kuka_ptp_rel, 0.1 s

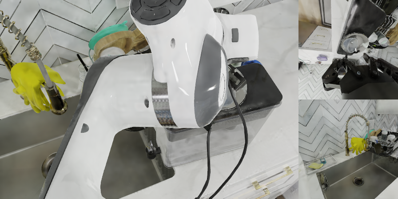R joints 53 -1 -43 -97 -22 127 43, 687 59 355, 54 -19 -82, 41 91 6, 63. Camera 259 7 832, 51 27 -82, 46 -89 -1

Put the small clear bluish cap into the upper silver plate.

PTP_REL {A1 -1.01, A2 4.00, A3 -0.14, A4 4.85, A5 2.67, A6 -2.95, A7 0.69}
GRIP(62.6)
